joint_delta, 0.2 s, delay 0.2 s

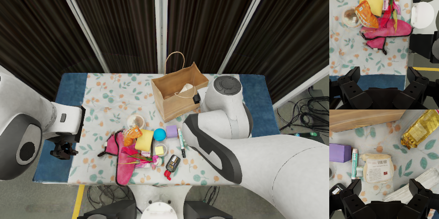R joints 13 -5 -6 -149 -4 144 -51, 428 -200 153, -1 -3 -100, 29 -96 3, 85. L joints 1 -41 0 -155 -1 113 46, 326 254 311, -1 -2 -100, -100 -1 1, 85. Camera 194 -38 873, 39 2 -92, 2 -100 -1

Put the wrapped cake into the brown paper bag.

R505526504476539556490501
